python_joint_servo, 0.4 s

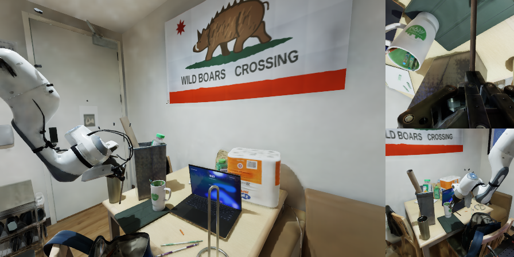R joints 18 4 -11 -142 -70 185 35, 543 174 236, 56 15 -82, -59 76 -27, 7. Camera 211 -619 582, 75 66 -12, 66 -75 -2
arm.servo_j([0.318, 0.073, -0.186, -2.479, -1.214, 3.225, 0.604])
arm.gripper.move(0.007)

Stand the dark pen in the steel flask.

arm.servo_j([0.486, 0.075, -0.140, -2.295, -1.672, 2.991, 1.487])
arm.gripper.move(0.000)
